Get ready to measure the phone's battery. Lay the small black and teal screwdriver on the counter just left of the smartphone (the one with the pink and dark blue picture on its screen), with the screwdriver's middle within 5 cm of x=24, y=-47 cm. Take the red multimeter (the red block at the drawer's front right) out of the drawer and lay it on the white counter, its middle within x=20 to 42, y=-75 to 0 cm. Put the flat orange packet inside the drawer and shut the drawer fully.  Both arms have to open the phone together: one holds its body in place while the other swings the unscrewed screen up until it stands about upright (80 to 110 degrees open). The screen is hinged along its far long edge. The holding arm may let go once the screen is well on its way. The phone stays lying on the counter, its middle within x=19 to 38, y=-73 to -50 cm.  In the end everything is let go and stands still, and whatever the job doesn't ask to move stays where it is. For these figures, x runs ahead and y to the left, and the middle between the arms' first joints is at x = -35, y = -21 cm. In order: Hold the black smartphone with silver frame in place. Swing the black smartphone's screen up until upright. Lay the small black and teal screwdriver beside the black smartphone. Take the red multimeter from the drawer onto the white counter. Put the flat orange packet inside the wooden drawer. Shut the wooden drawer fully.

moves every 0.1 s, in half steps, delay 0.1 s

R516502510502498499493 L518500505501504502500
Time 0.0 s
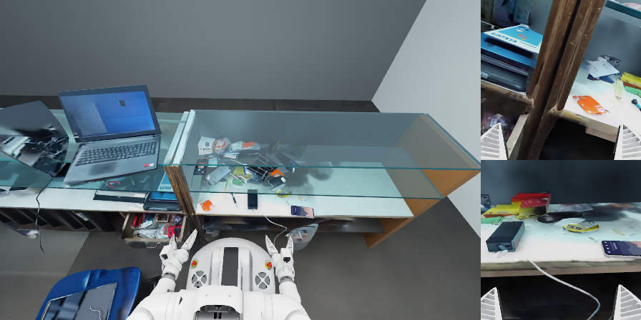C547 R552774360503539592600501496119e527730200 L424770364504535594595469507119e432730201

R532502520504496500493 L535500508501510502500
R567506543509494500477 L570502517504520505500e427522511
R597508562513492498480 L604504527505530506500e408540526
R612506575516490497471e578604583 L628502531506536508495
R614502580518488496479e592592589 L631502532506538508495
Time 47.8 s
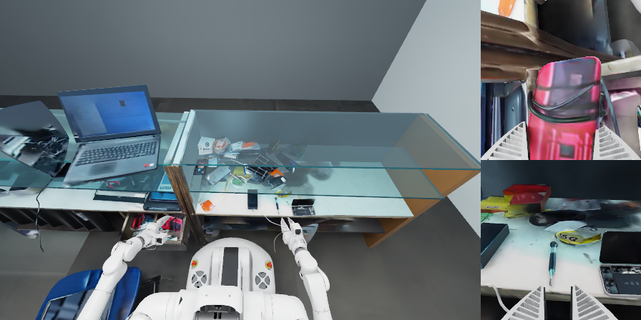C547 R566774386493548588600500508026e567758234 L393790388522566572489575434071e361718245

L626450499516498501490
L622454508507496497490
L616456511498494492490
L604460518495496489490
L594460524492496488490e493534605
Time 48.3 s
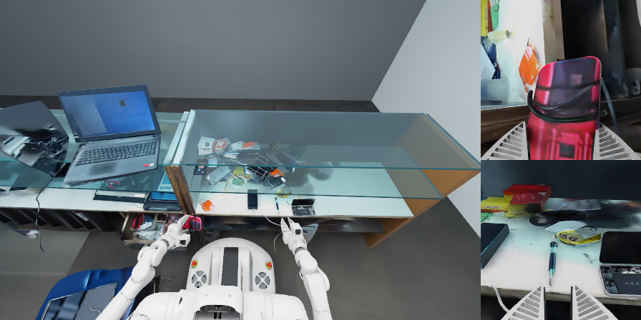C547 R566774386493548588600500508026e567758234 L424783386521563574493577437071e363726249

L579466526493498490490e498528610
L567458537496498491490
L557468535495498494490
L552466539497498493490
L553468545497500493490
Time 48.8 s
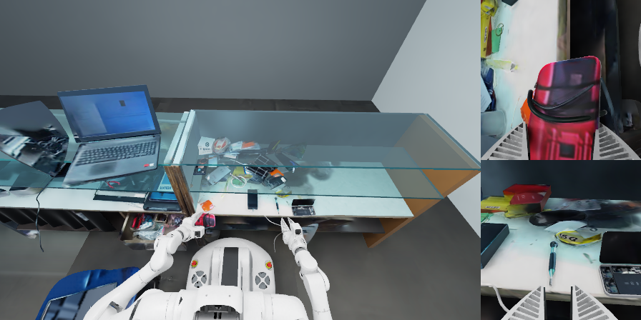C547 R566774386493548588600500508026e567758234 L444780390526569567500570428070e364732276

L556470553497500493490
L564470569495500494490e527484634
L572468581492502493490e536476643
L567458592495502494490
L575462586494502492490
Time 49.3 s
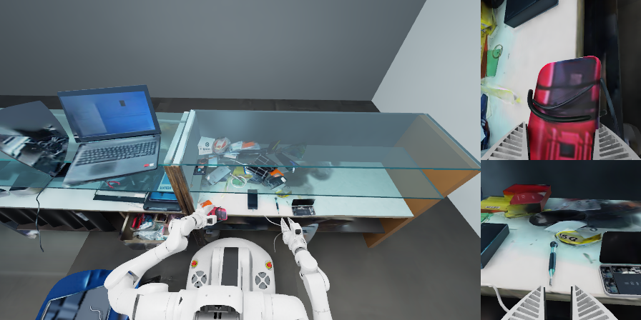C547 R566774386493548588600500508026e567758234 L461779401531574559501562421070e370731305

L566476568492502493490e544474592
L554484556493502495490e533464573
L526494545496498497490
L514508533496498497490
L510522517493500499490e505480520
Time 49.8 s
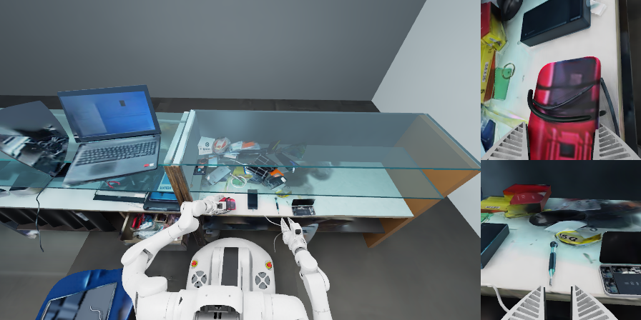C547 R566774386493548588600500508026e567758234 L473778415535577553503556417070e380728323

L511522513493500499490e501474520
L497502517
L495496509
hold
hold
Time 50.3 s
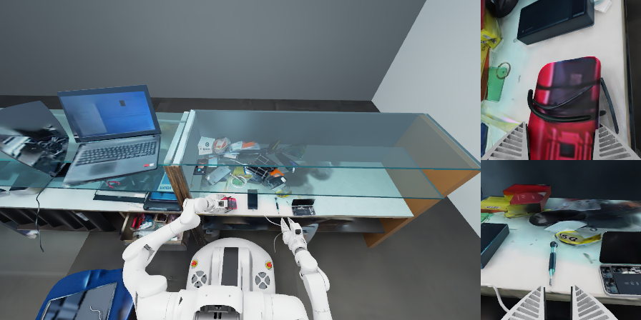C547 R566774386493548588600500508026e567758234 L475781417535579551503553415070e381725327

hold
L499502498500500500523
L500500500500500500523
L501500497500500500515
hold
hold
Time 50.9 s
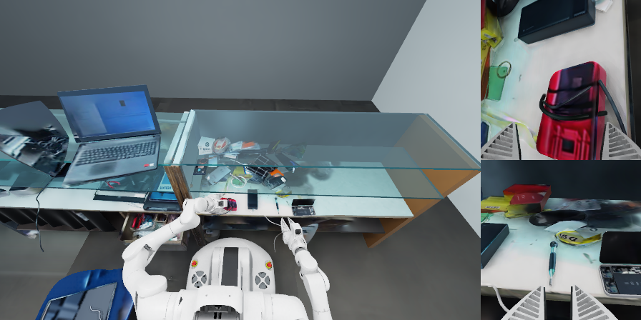C547 R566774386493548588600500508026e567758234 L475781417535579551503553415091e381725326

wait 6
L494488492502500499500
L487472482504500500500
L474456475510498502500
L464448471515498504500e458464473
L444458485527490514470e465466477
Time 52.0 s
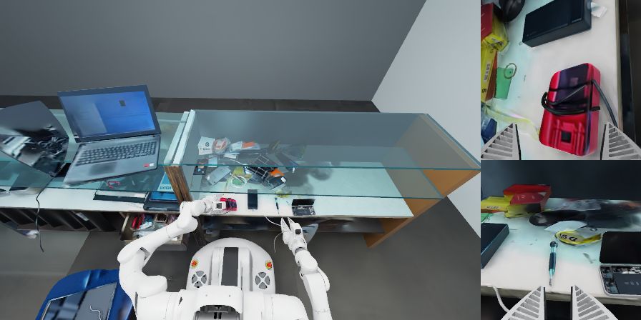C547 R566774386493548588600500508026e567758234 L472775413535576555503557418091e378723324

L428470497537482522470
L423484519544480521466
L418500537546480522481
L426528545538482519485
L434542552529486515495e509570458
